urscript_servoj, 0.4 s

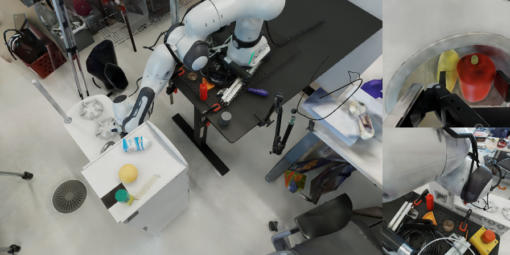R joints -8 99 2 -51 43 152 -64, 677 -40 268, 19 32 -93, -34 91 24, 64. Camera 715 552 1535, -27 -36 -89, -80 60 0
servoj([-0.1334, 1.7208, 0.0411, -0.8907, 0.7518, 2.6575, -1.1209])
rq_move(70)

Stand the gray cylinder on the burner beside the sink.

servoj([-0.1467, 1.6515, 0.0520, -0.9823, 0.7686, 2.6751, -1.1551])
rq_move(69)
